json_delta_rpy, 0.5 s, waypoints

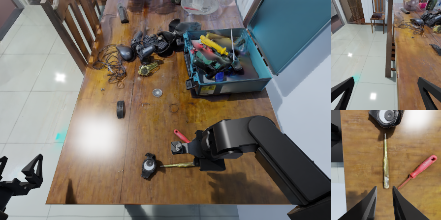R 539 -274 99, -1 27 -96, 100 -1 -1, 24. L 557 230 115, 94 1 -35, 2 -100 1, 99. Base. Camera 421 -180 611, 49 -2 -87, -5 -100 0

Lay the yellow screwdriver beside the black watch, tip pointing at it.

{"right": {"position": {"x": -1.4, "y": 4.5, "z": 2.3}, "rotation": {"roll": 0.2, "pitch": -0.3, "yaw": 0.6}, "grip": 0.26}}
